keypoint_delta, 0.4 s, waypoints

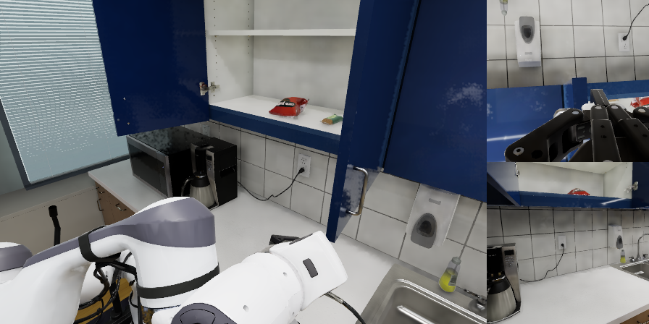R 135 363 425, 49 36 79, -84 -4 54, 0. Camera 960, 0 41 91, 100 0 0

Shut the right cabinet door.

R607501471493499505492501504
